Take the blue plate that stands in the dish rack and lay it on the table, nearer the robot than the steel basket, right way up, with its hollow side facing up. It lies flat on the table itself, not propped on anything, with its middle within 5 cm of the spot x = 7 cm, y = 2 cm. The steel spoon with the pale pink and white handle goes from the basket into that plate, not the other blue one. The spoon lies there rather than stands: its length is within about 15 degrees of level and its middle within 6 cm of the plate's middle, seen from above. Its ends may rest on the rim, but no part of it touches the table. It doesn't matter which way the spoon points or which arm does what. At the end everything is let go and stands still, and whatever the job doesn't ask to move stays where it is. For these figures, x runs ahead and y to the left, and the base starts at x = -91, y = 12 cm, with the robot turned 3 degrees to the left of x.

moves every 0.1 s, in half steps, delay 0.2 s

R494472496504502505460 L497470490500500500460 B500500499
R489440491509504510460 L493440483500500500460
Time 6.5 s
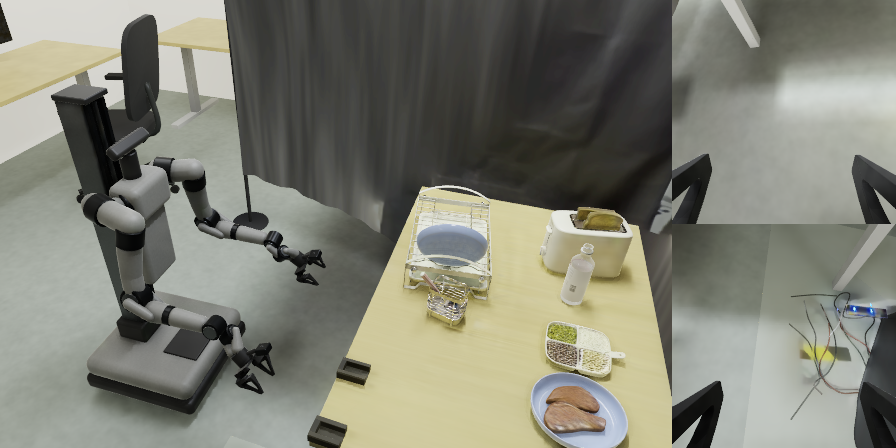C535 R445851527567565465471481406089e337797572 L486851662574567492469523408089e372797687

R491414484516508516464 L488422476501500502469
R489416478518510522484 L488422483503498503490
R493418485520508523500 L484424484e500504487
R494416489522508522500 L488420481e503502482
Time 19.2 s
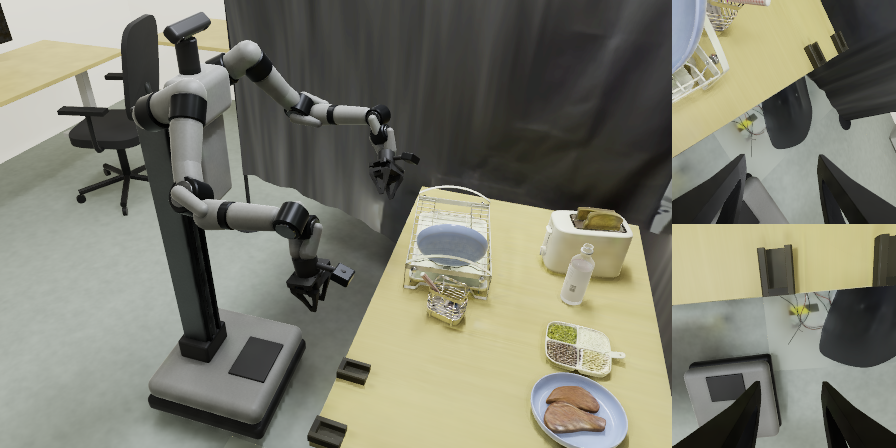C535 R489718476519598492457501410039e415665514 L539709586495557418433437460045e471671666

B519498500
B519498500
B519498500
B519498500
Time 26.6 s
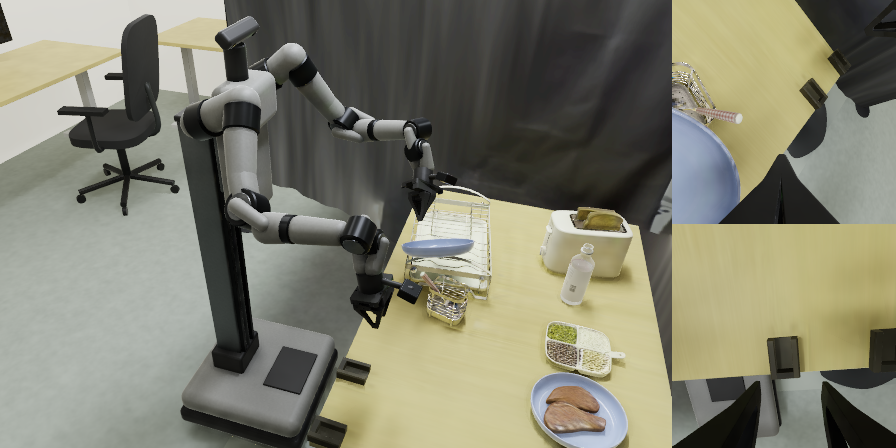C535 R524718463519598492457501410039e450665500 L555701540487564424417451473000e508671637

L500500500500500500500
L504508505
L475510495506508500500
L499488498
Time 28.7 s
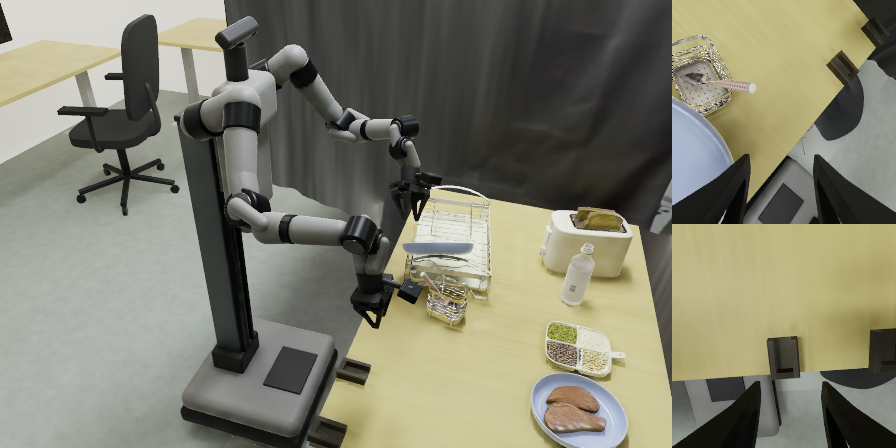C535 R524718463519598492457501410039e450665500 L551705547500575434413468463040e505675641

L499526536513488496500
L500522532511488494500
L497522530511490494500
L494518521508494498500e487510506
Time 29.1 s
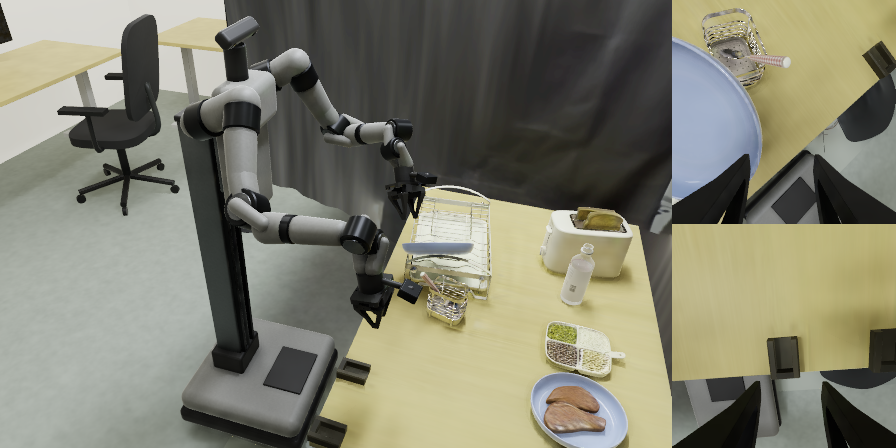C535 R524718463519598492457501410039e450665500 L552709555512581442416477450040e501680643

L499516515506496498500
L502514512
L504518513
L504520511
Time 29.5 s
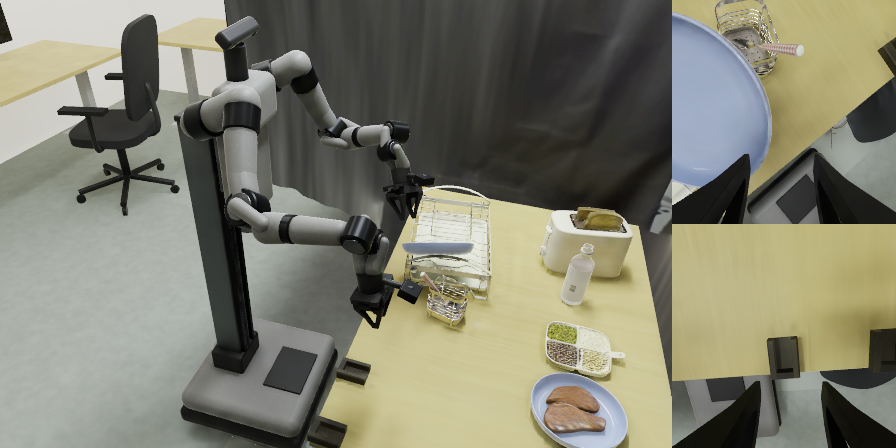C535 R524718463519598492457501410039e450665500 L551711558515582445418480447040e499683644

L504516507
L504510501
L506506500
L505504496
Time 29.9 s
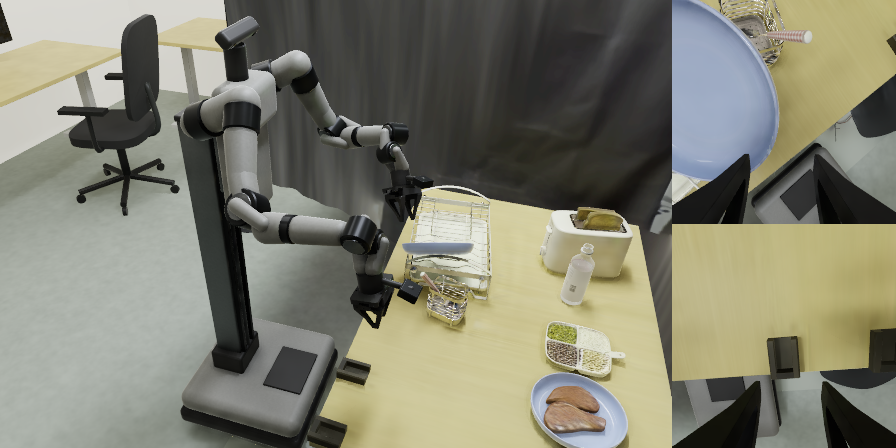C535 R524718463519598492457501410039e450665500 L551714560515583447417481447040e499682646

L505502496
L505500496
L505500496
hold
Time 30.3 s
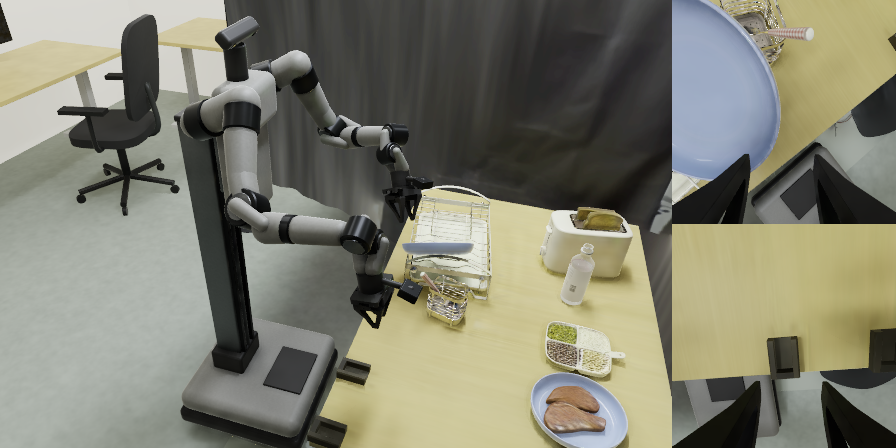C535 R524718463519598492457501410039e450665500 L551715560515583447418481447040e498682646

hold
hold
hold
hold
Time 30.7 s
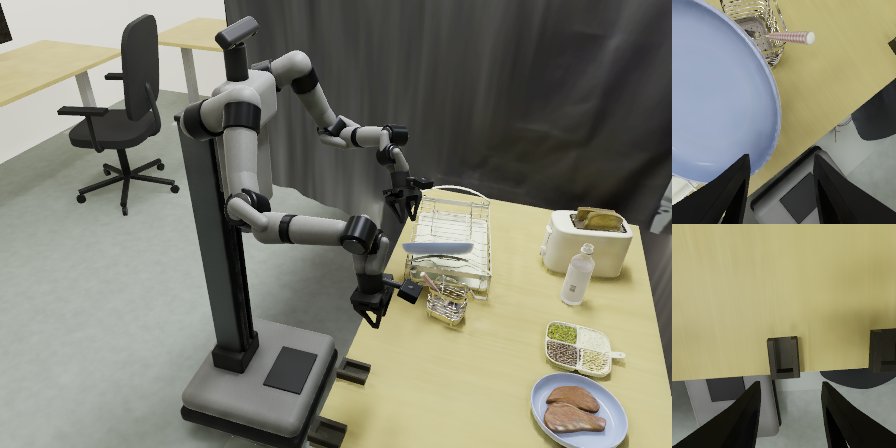C535 R524718463519598492457501410039e450665500 L552715560516583446418481446040e498682646

L506522487502498499500
L511544475
L505534477
L504514473
L512510471
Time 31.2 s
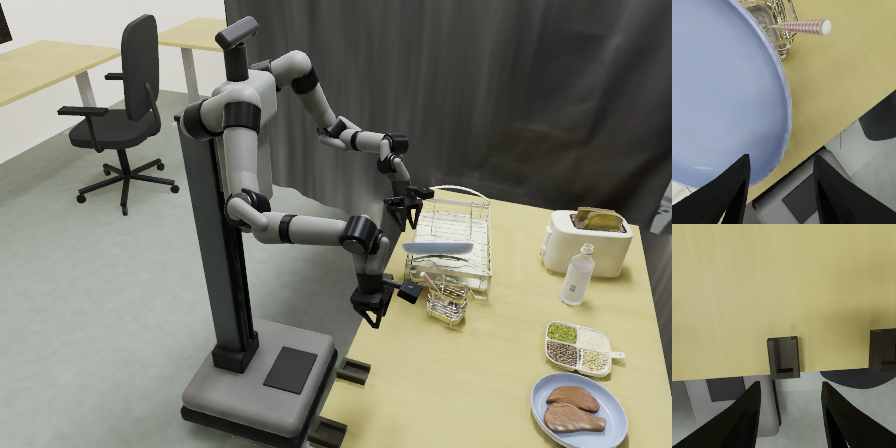C535 R524718463519598492457501410039e450665500 L553723559516584449419482444040e498683645

L508520472500500500500
L503516476
L506500479
L504496480
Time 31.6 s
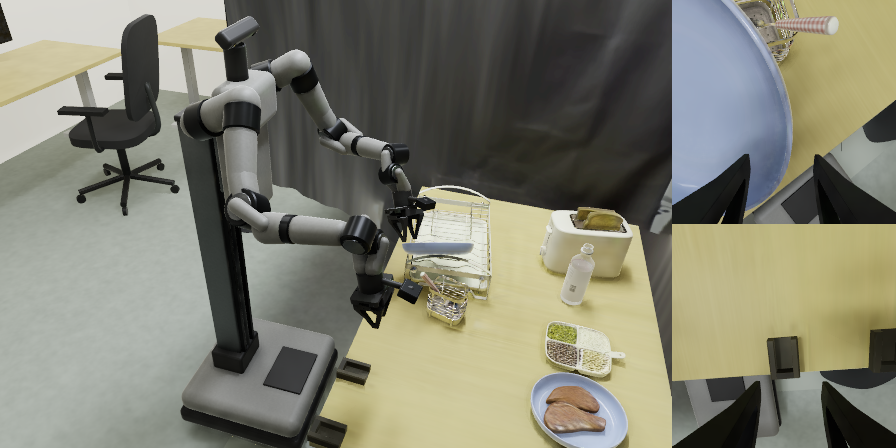C535 R524718463519598492457501410039e450665500 L554729555517585449419482444040e499682642

L505498484
L503500482
L503500482
L503500482
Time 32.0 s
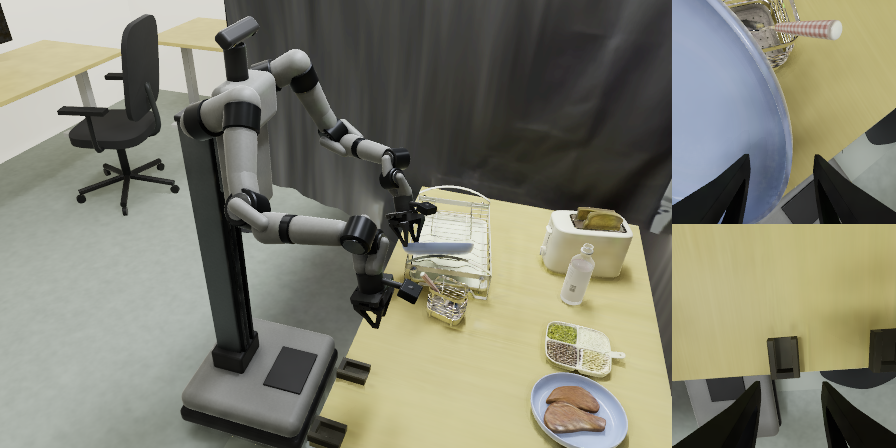C535 R524718463519598492457501410039e450665500 L555731553517584449419482444040e499682641

L503498482
L502494487
L503488489e497502490
L501488491e498502492
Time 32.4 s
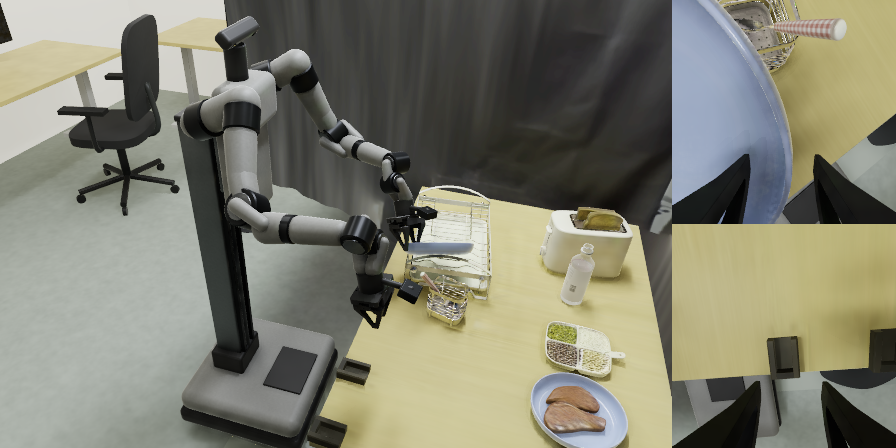C535 R524718463519598492457501410039e450665500 L555734552517584449419482444040e499682639

L498490494
L492494496
L492494496
L495494497
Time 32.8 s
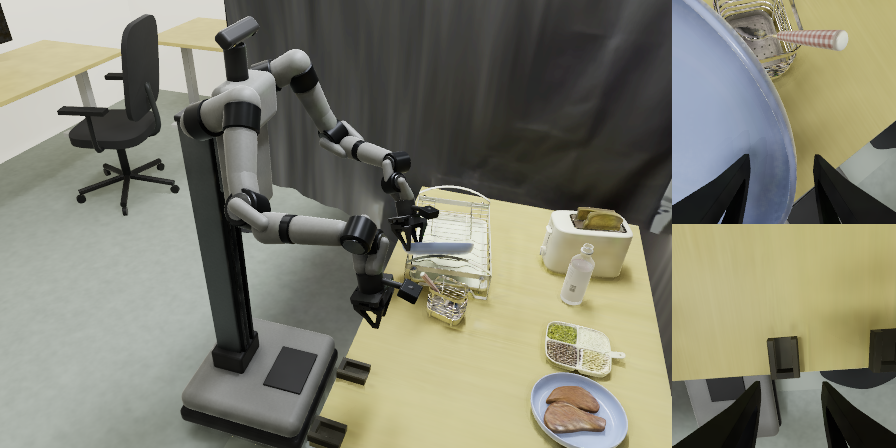C535 R524718463519598492457501410039e450665500 L556733551518584448419483444040e499683638

L495494497
L496498501
L496498501
L497498503
L497500503
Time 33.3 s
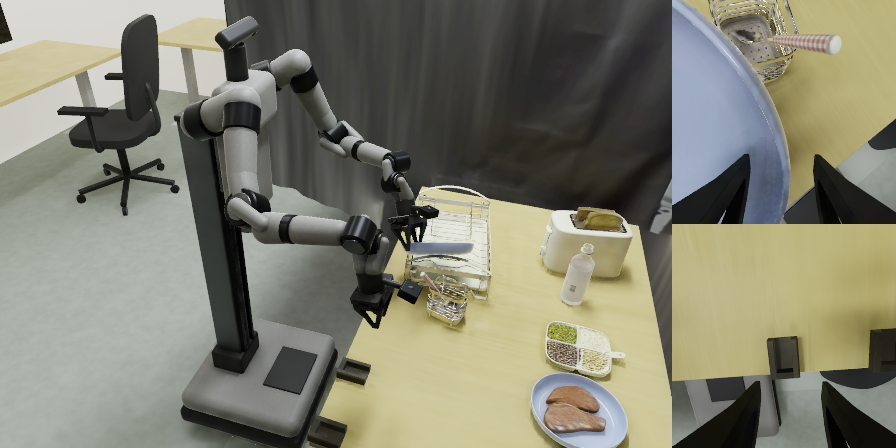C535 R524718463519598492457501410039e450665500 L556732550518583448419483444040e499683638

hold
hold
hold
L501498502500500500461
L501498502500500500461
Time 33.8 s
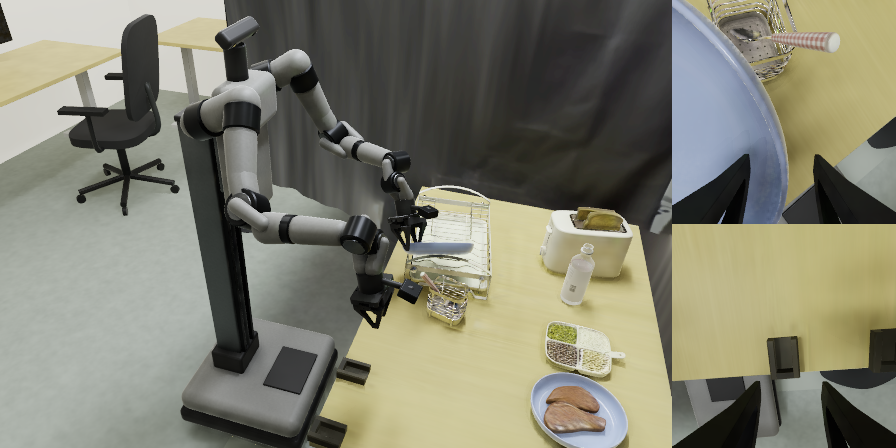C535 R524718463519598492457501410039e450665500 L556732550517584448419483445040e499683638

L501498502500500500475
L500498500500500500495
hold
hold
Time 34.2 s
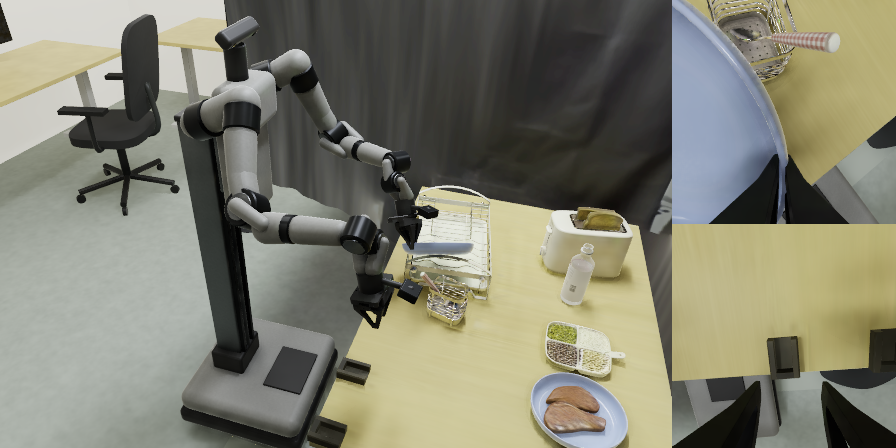C535 R524718463519598492457501410039e450665500 L556732550517584448419482445003e499683638

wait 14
L500480500
L500462500
L498442501
L503430501
L481428494506510492498
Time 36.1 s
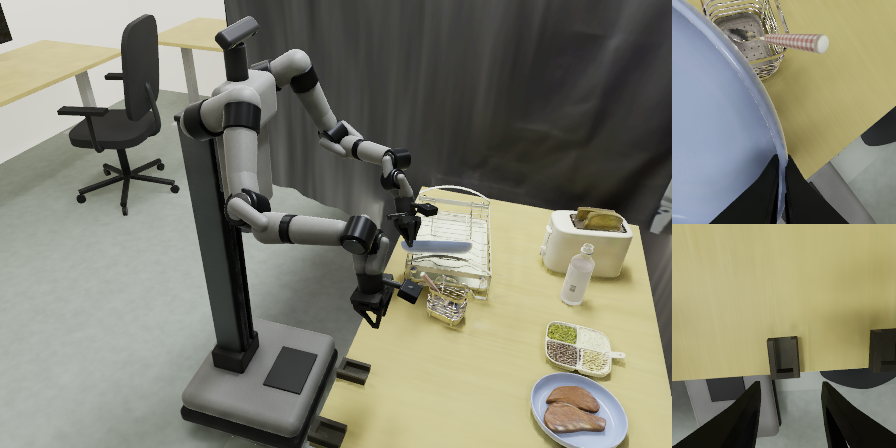C535 R524718463519598492457501410039e450665500 L554729550515584447419481445003e499683638

L458434486509520489498
L449452487513526487498
L456468495517526486498
L460480498518526486498
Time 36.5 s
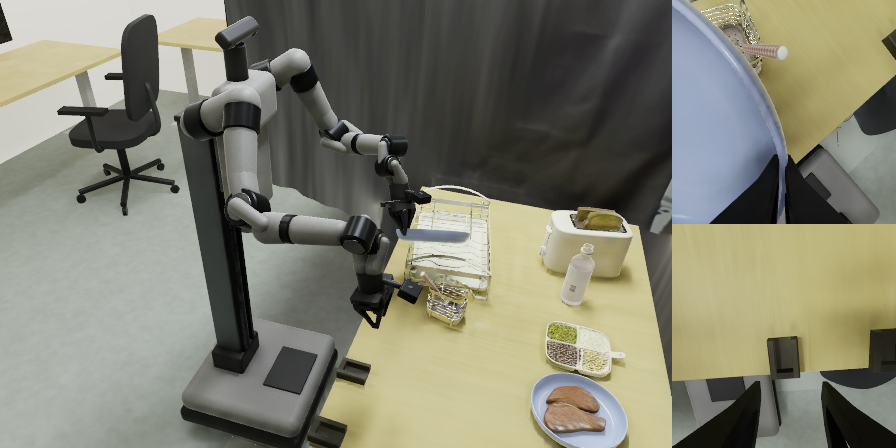C535 R524718463519598492457501410039e450665500 L548718548513585449413485453003e500681638

L461480496514528485498
L460484494514528485498
L463486495514528485498
L463488491514528485498
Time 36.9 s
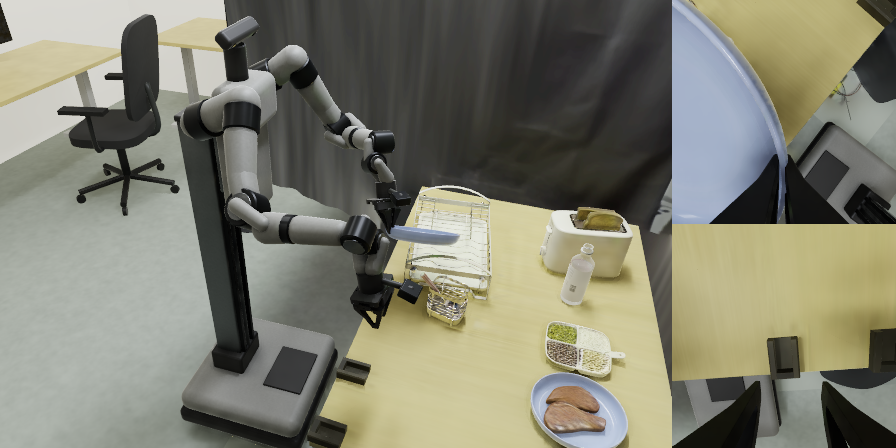C535 R524718463519598492457501410039e450665500 L537716546510589455405496470003e504675638

L465488490512528486498
L469490489512528484498
L470492487512528484498e525432488
L471494482510528484498e524428482
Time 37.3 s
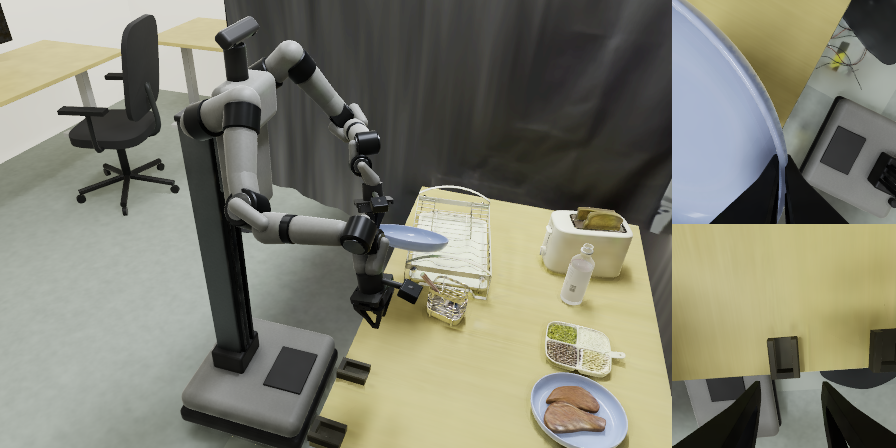C535 R524718463519598492457501410039e450665500 L527716545508593463401505490003e508667638

L477492476505528484498
L477492469503528484498
L472496467504530486498
L472502467506530485498
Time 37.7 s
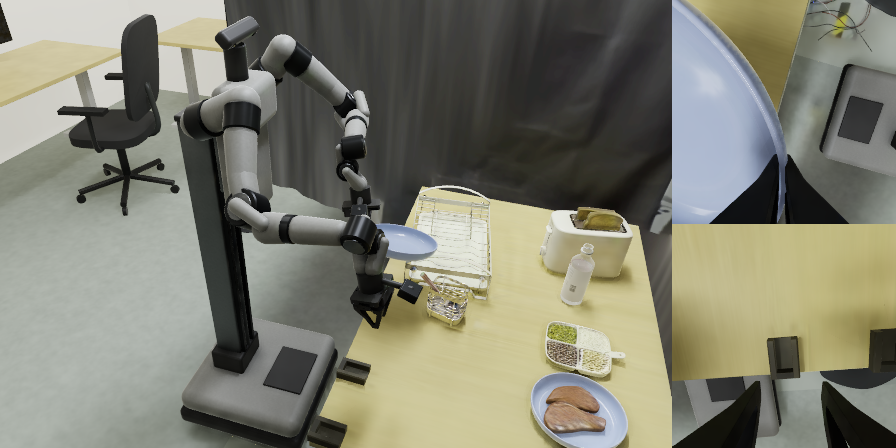C535 R524718463519598492457501410039e450665500 L519719546510596473401513511003e511657635

L475504468506532485498e505442456
L476508466505532488498e502444455
L479510469505532488498
L482518470505532488498
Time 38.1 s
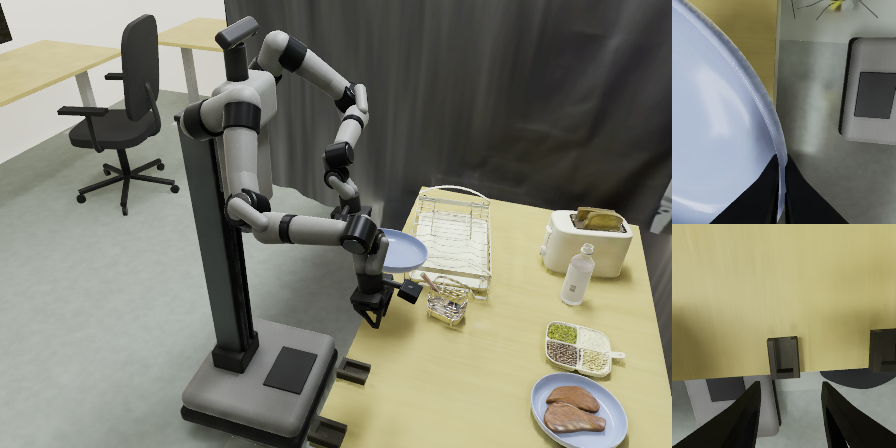C535 R524718463519598492457501410039e450665500 L513723544512597480407518532003e512649627

L482524472506532487498
L484538470507530489498
L484550465505530490498
L484558465501522496498
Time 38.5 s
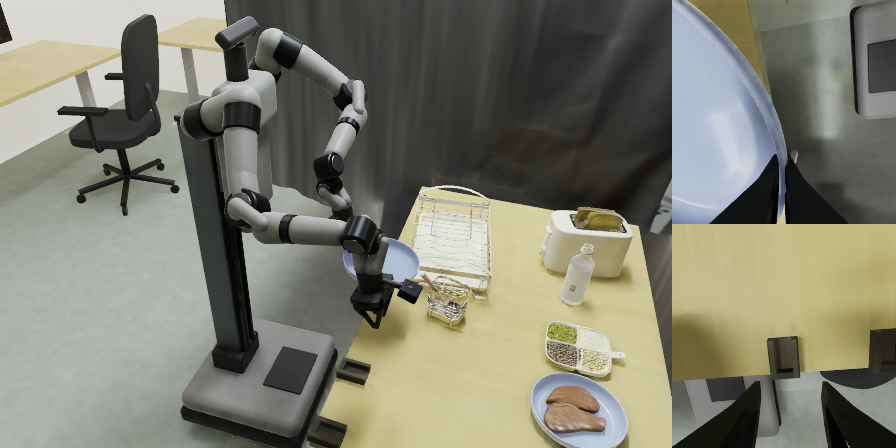C535 R524718463519598492457501410039e450665500 L509730543516598486416521551003e511644619

L485562467496512499498
L484548471494506502498
L485546480494506502498
L493538477492506502498
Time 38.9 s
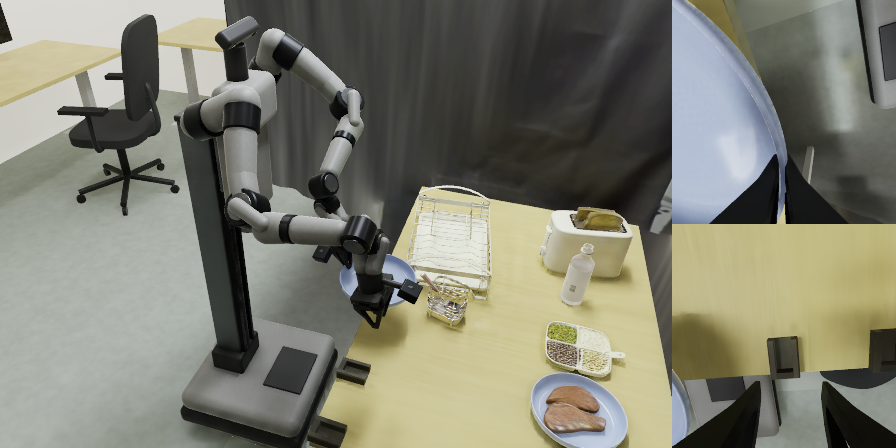C535 R524718463519598492457501410039e450665500 L509743540519598489423522559003e508647612

L500534479492504501498
L496528482494504500498
L496522480492506501498
L497514478492506501498
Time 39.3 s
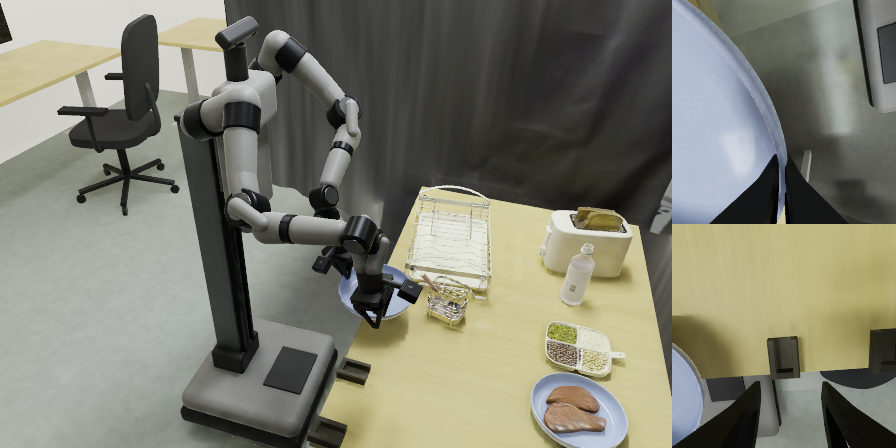C535 R524718463519598492457501410039e450665500 L508751540518598490422521560003e506653610

L500510481494504500498
L498508482494504500498
L494508481492506501498
L494510483492506501498
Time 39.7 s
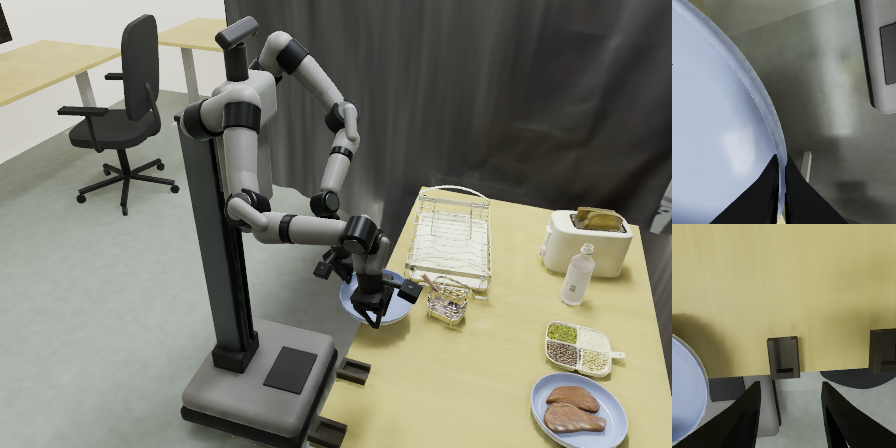C535 R524718463519598492457501410039e450665500 L509756540519598490422521560003e505656610

L498510482492504501498
L500502481494504500498
L497494478494504500498
L495492478492506501498
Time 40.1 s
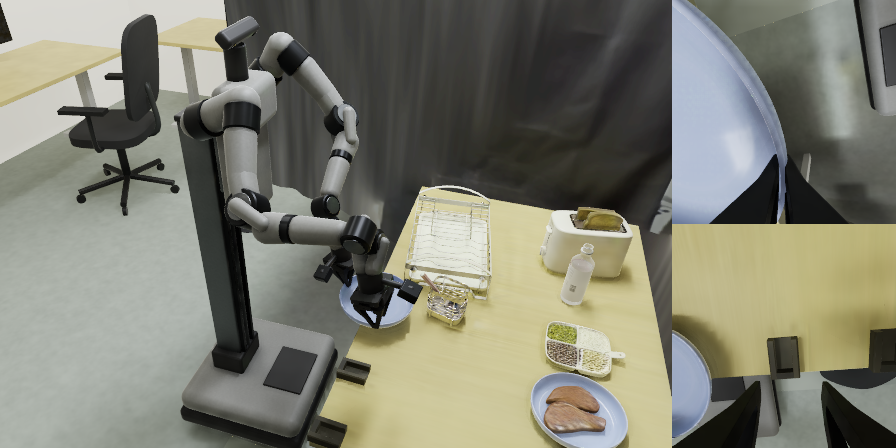C535 R524718463519598492457501410039e450665500 L509759541518598489422521560003e504657609

L496492482494506500498
L496494482494504500498
L497494484494504500498
L498494488494504500498
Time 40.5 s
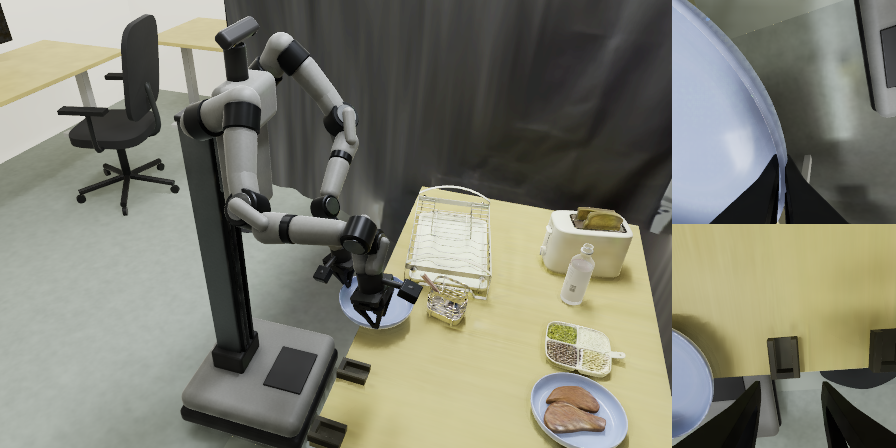C535 R524718463519598492457501410039e450665500 L509759540518598489423521560003e504657609

L499494492
L501496496
L499496496
hold
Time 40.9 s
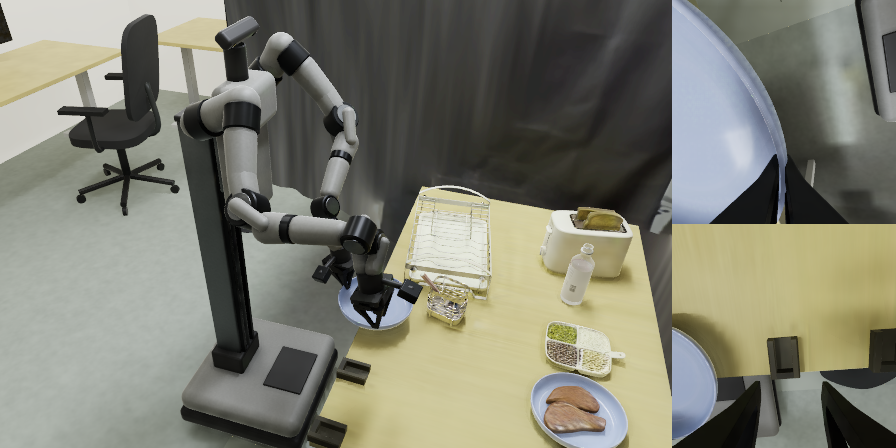C535 R524718463519598492457501410039e450665500 L508758538517597486424522561003e504657609

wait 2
L516506505
L532514508
L529512512
L525516517
L516516512
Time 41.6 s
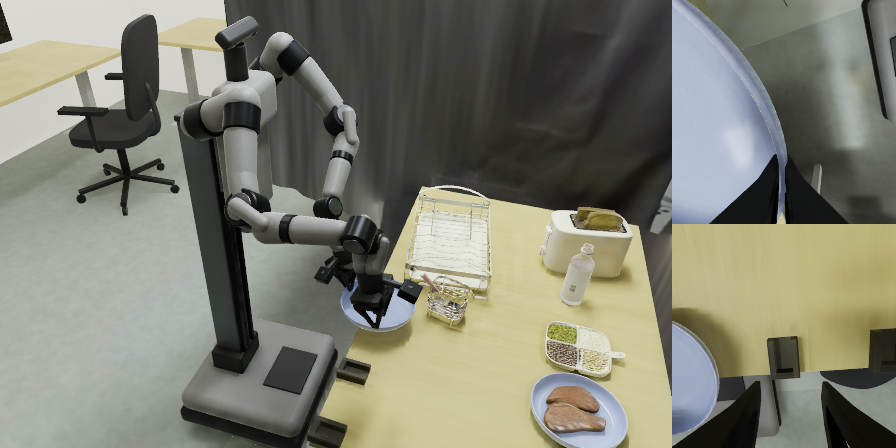C535 R524718463519598492457501410039e450665500 L512759537518597484425525561003e504658609

L519516513
L508516510
L502516508
L502516508
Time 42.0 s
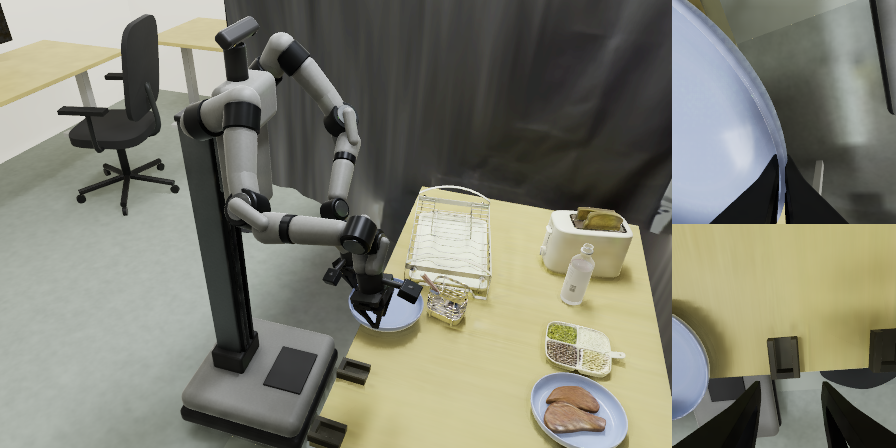C535 R524718463519598492457501410039e450665500 L516762539519597484425525561003e504658610

L501512504
L496512501
L494514500
L494512500
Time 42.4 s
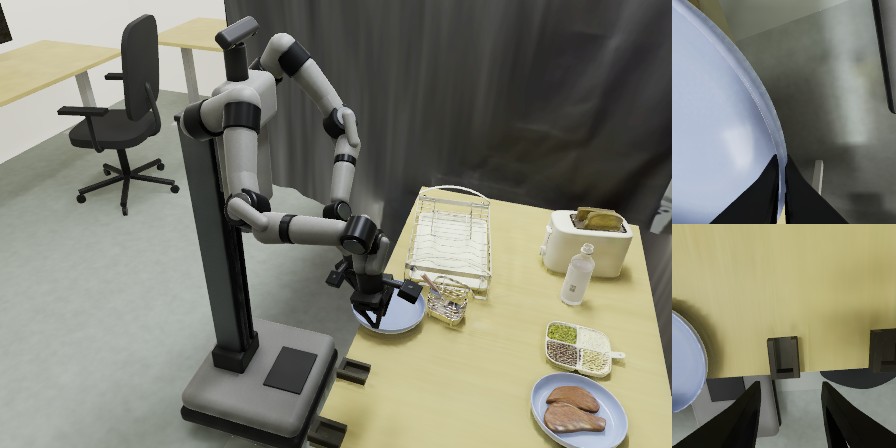C535 R524718463519598492457501410039e450665500 L518765540519597485424525561003e504660610

L494506500
L494500500
L494500502
L494500502
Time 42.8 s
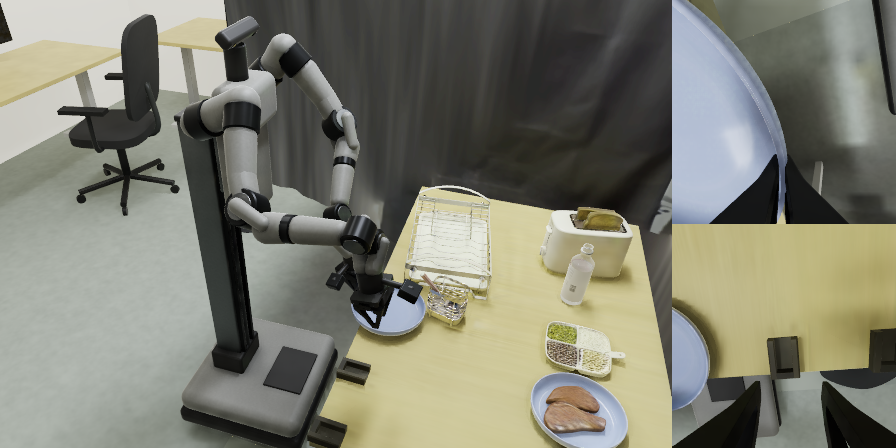C535 R524718463519598492457501410039e450665500 L518767540519597484424525560003e503661609

L496498501
hold
hold
hold
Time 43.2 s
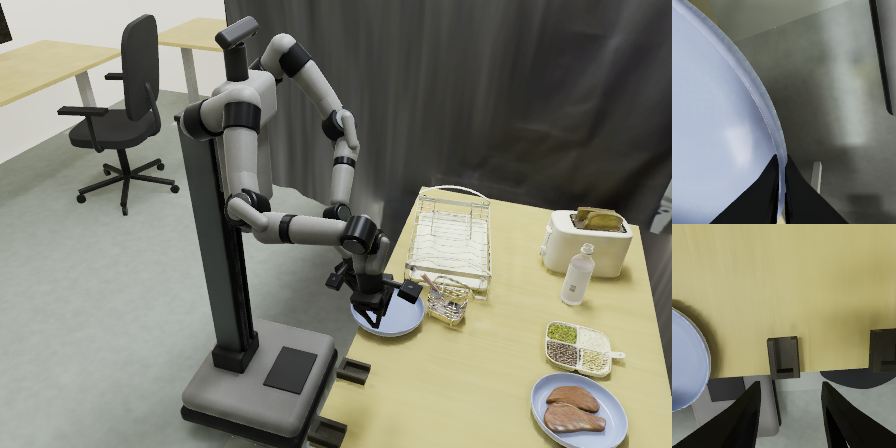C535 R524718463519598492457501410039e450665500 L517767540518597485424524561003e503661609

L498498501500500500528
L498498501500500500528
L500498500500498500521
hold
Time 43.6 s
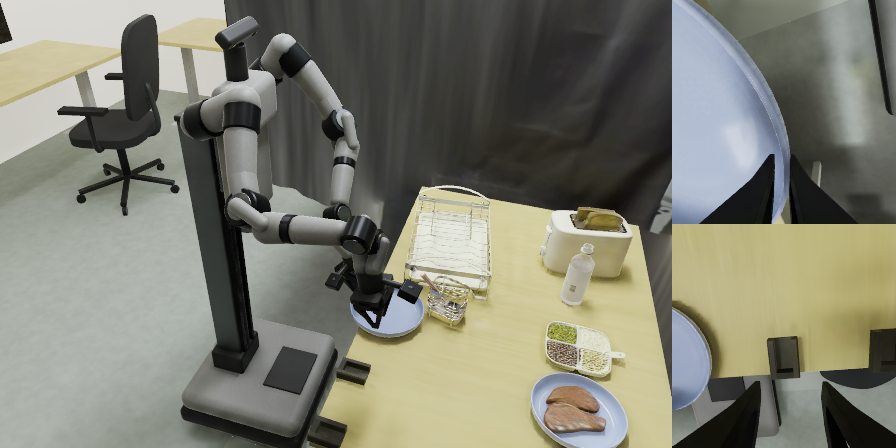C535 R524718463519598492457501410039e450665500 L517767540518597485424523561017e503661609

hold
L503498503
L503498503
R509498514495492497500 L498470507
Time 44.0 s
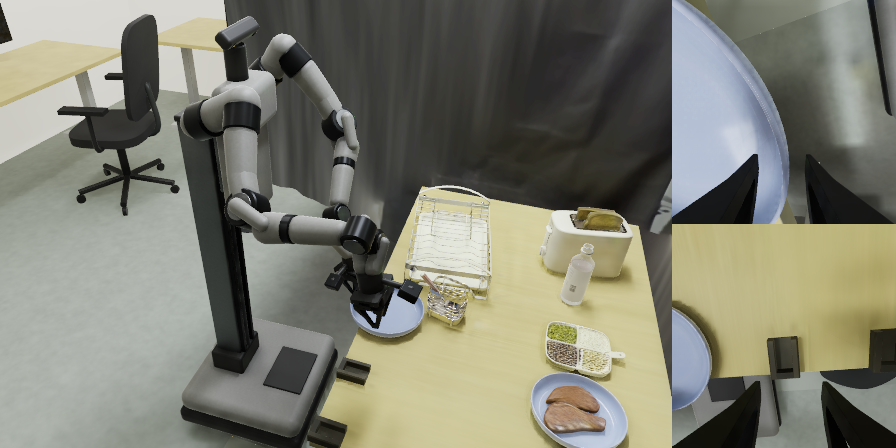C535 R524718463519598492457501410039e449666500 L517767540518597485424523561029e503660609

R515498527487484494500 L494442513
R516502537485478494500 L502420520499498498500
R511508534486480496500 L524420534500494494500
R512504532486480496500e485516505 L531426543502492493500
R517500534486480496500e489514506 L528428541497486499500
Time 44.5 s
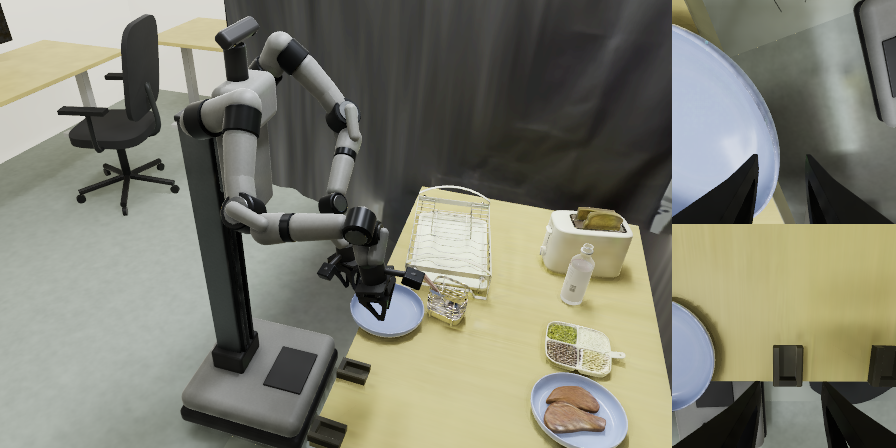C535 R527716467523596488466496406039e447668500 L511759539513597482425522562029e506656612

R520504542487478498500 L533426542492478502500
R519506544487478498500 L538432551490476503500
R519502538487478498500 L545442559490476503500
R521498539487476498500 L546446563489474506500
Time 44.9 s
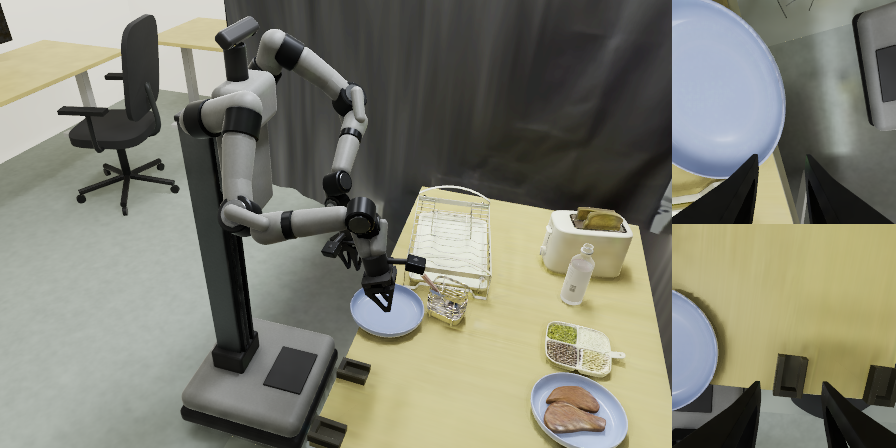C535 R531717476529594482482487403039e445670501 L513743545511597477419522554029e511647623

R522498541489478499500 L545450555487476506500
R527490537487478498500e509494503 L546456552485478507500
R530492541485476499500e514492504 L545458548482478508500
R527498550487476500500 L545462546484478507500e487482578
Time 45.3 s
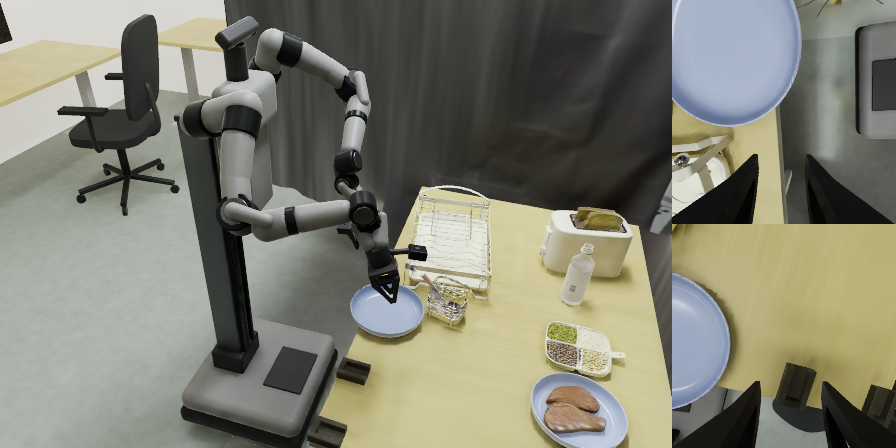C535 R535719484532592479497479402039e444668500 L520734555510595472410521539029e512641639

R529498556490476501500 L548466550484478507500e484486575
R536492551487476500500 L544472551482480510500
R536492551489478499500 L537482555485480511500
R535496556488480502500 L541484554485480511500
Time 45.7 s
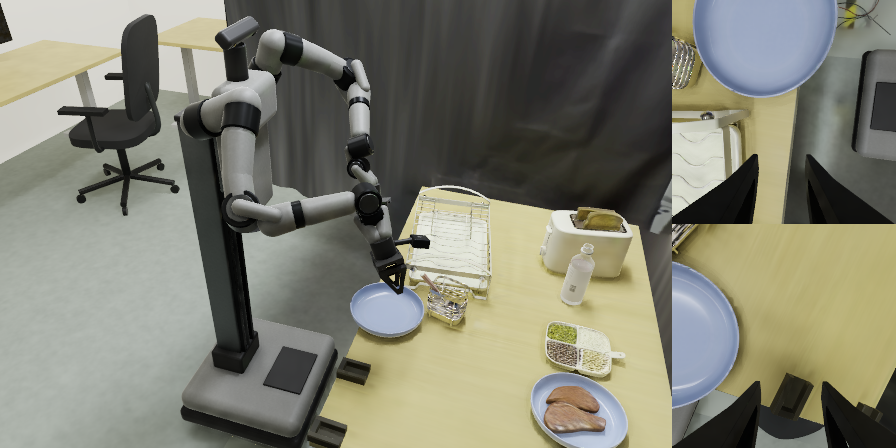C535 R539720493534591475513470406039e447666501 L530727564511592462405520523029e510638653

R536500560485478505500 L543480549481480513500
R538500563487478506500 L541484550483480512500
R539498561489482506500 L540488552485480511500
R539496557487484504500 L541490550485480511500
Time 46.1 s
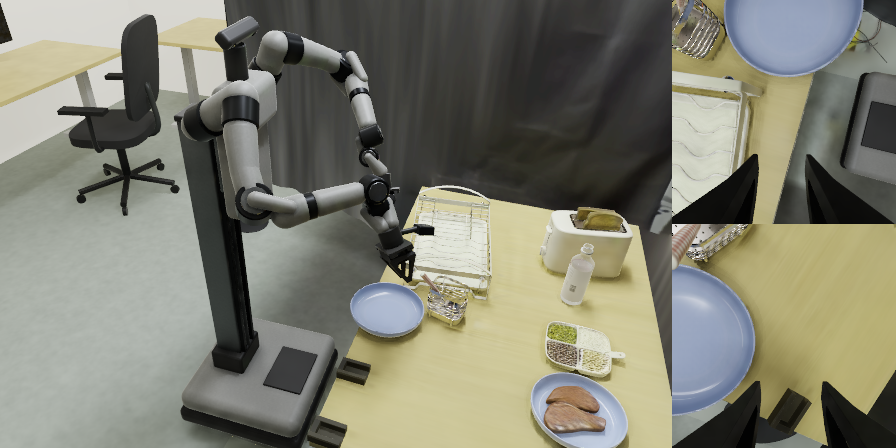C535 R545721505535590473529462412039e455663504 L538724573509588453401515507029e506635663

R541502569487482506500 L547490554484480509500
R538510570490486508500 L550492555484480509500
R536508560492492507500 L547496554485480511500
R532508553494494506500 L540496546488484508500
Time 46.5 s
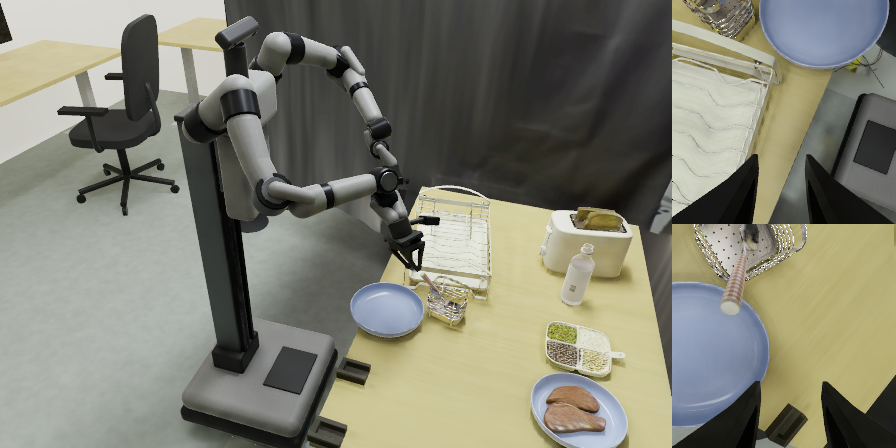C535 R551722515535589470539457419039e463661509 L545722581510584446401509495029e503634670

R522506541495496504500 L528494533489490506500
R517506526497498503500 L520494523493494504500
R511510513 L521494520495496504500
R509512508497500503500 L519494519
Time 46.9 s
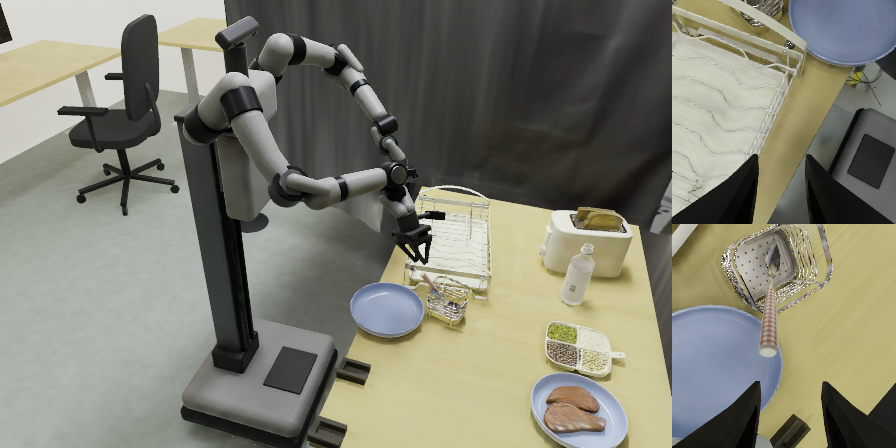C535 R558725526532589467544455422039e472661518 L554722591512580441401502483029e500634674

R508508510 L516494516
R506506513 L513494513498498501500e495504510
R508504512 L514494510e495506510
R507508508498500501500 L509498514498498501500
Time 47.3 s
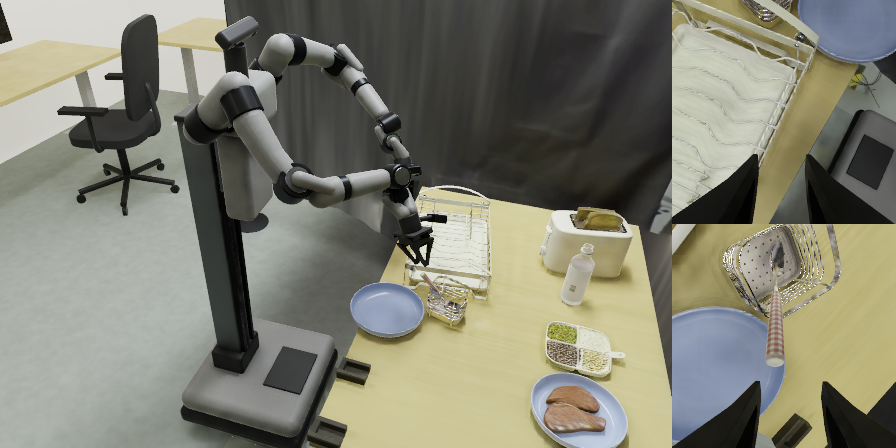C535 R559728527530589465545455423039e475661522 L557722594512579440402500481029e500634675

R507508508 L502504518
R508504510 L504500513
R507500508 L508494506
R503500503 L504492501
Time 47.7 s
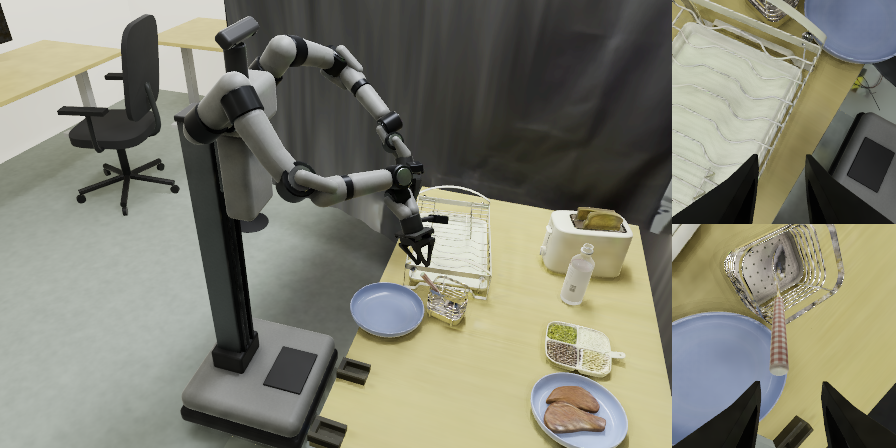C535 R560729528529589464544454423039e476661524 L559722596512578439402499480029e499635676

L502492499
L502492499
L502492499
L503494501
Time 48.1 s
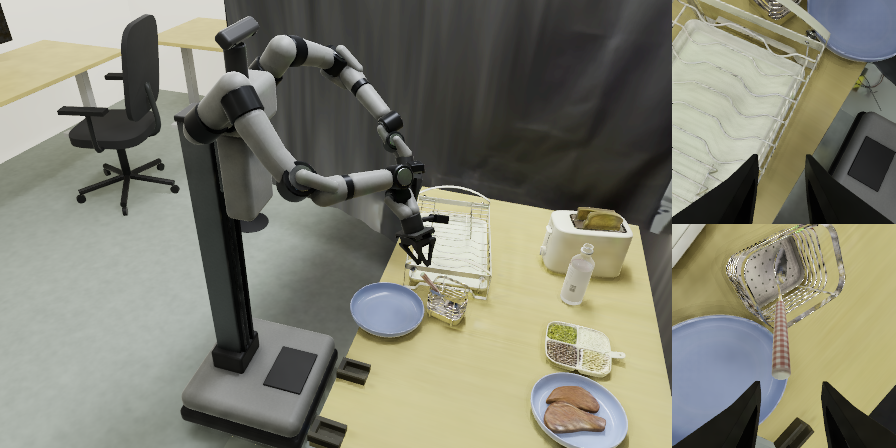C535 R560729528530589464544454423039e476661524 L559722597512578439402499479029e499635676

L503496501
L500496500
hold
hold
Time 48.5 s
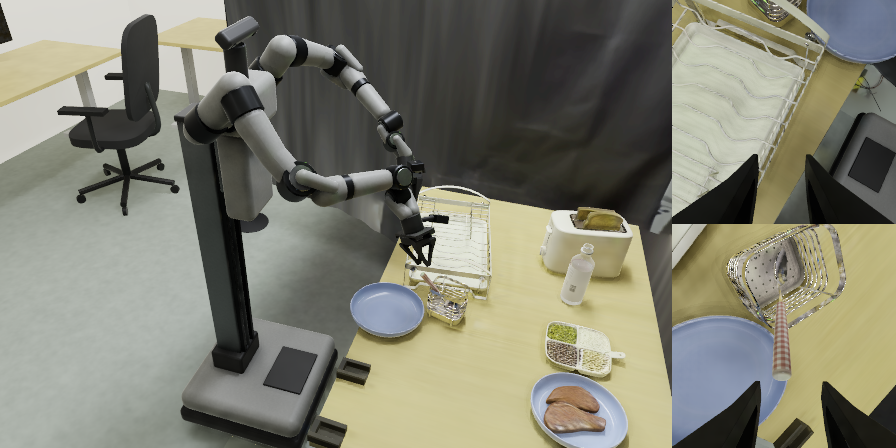C535 R560729528530589464545454423039e477661525 L559722597512578439402499480029e499635676

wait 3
R506522498501498502500
R511540496501496502500
R506534498
R508522498501496502500
R510522497
R508524491
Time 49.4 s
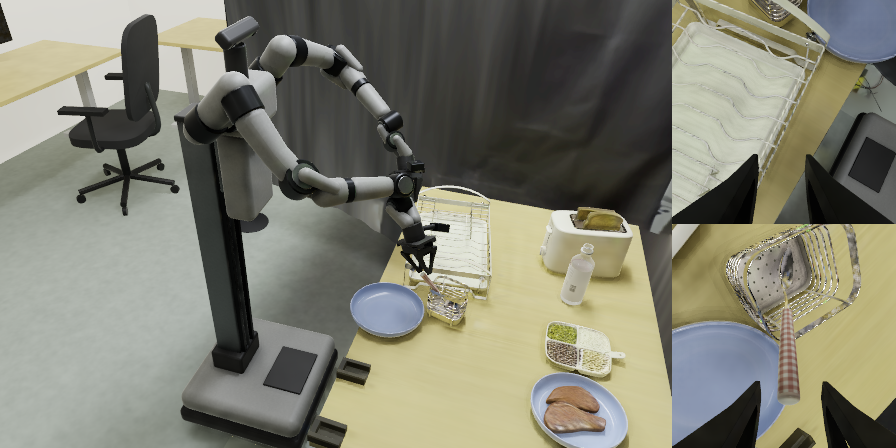C535 R562736527529589465547455424039e478661527 L559722597512578439402499480029e499635676

R508514493498498501500
R506508500
R506506500
R507506496
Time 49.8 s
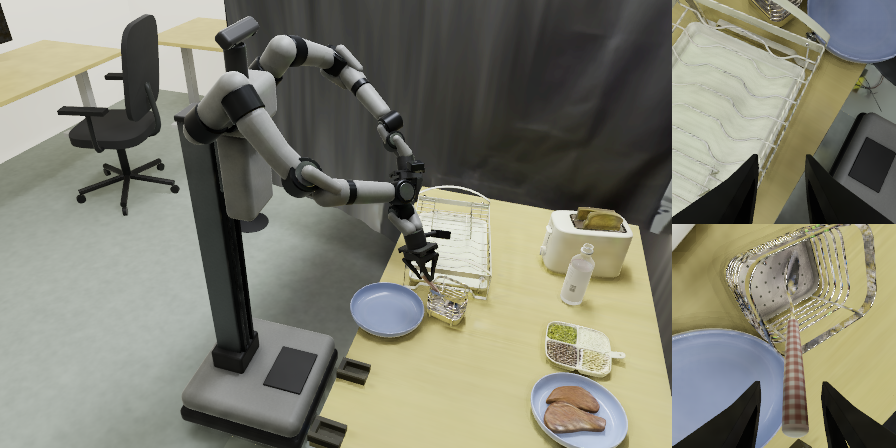C535 R563741526529589465549455425039e479661529 L559722597512578439402499480029e499635676

R506506494
R504508494
R505508496
R506502498
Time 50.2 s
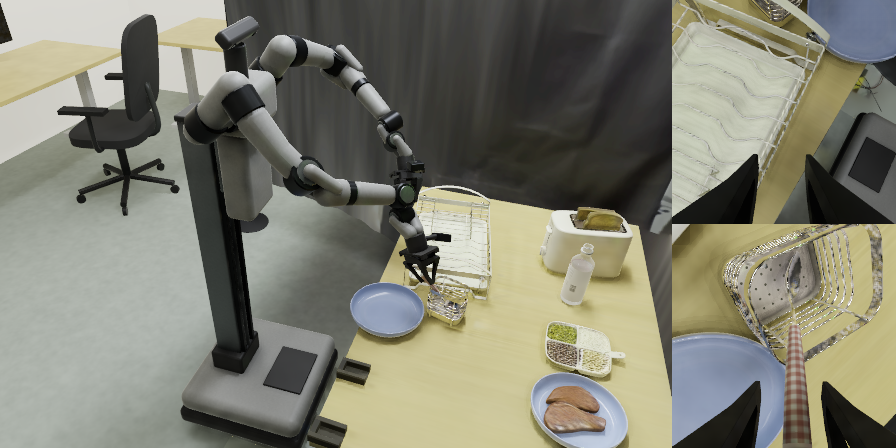C535 R564743525529589465550455426039e480661531 L559722597512578439402499480029e499635676

hold
R503496501
R502496499
R501496497
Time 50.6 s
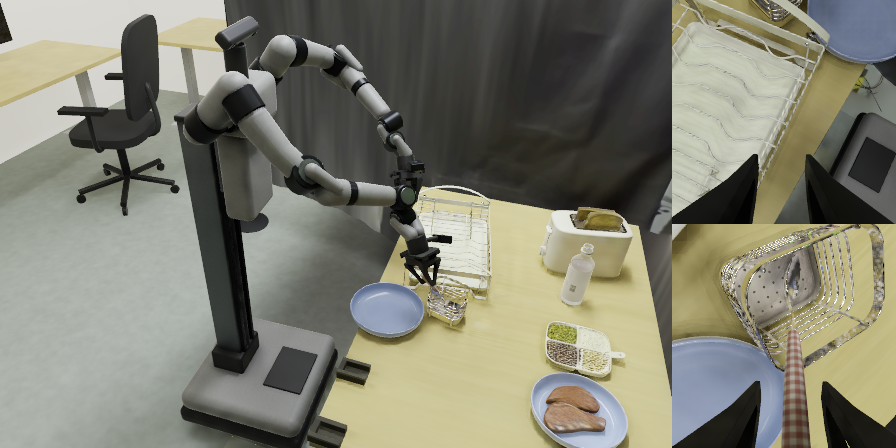C535 R564744525529589465550454426039e481661532 L559722597512578439402499480029e499635676

R500496500
hold
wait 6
R499496498500500500461
R500498500500500500461
